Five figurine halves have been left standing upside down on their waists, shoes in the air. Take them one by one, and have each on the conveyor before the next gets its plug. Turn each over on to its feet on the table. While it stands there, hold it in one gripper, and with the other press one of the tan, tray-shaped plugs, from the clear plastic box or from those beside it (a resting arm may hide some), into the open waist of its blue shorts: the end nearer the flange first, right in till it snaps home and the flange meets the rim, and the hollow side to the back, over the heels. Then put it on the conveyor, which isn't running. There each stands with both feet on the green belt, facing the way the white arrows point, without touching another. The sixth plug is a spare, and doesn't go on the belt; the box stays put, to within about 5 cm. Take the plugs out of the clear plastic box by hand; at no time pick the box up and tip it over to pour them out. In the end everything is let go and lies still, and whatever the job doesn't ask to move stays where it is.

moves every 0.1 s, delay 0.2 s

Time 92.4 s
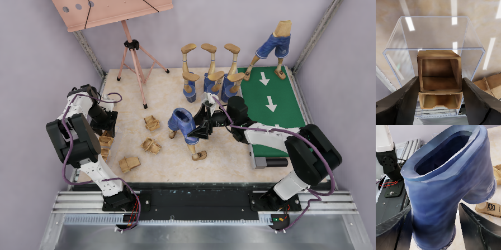C560 R492662339400503494495527596059 L397694353501600505599500488055

L531458536527503504490
L544455546533505503490
L558452552538507500490
L565450554541507498490
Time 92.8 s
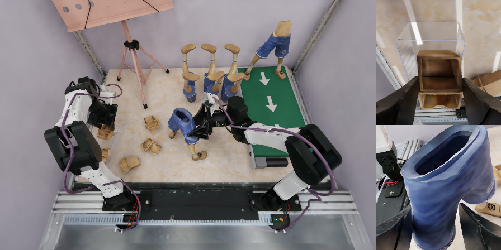C560 R492662339400503494495527596059 L402684358497598521599506485055

L570444557545508496490
L572439559548509495490
L574431556550509491490
L575425553552509489490
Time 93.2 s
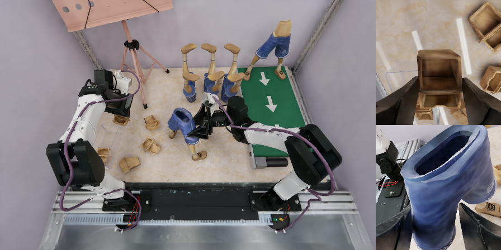C560 R492662339400503494495527596059 L423672370503585552596512474055

L574420545552508485490
L573417538552508483490
L565413529551506482490
L557410522551504481490
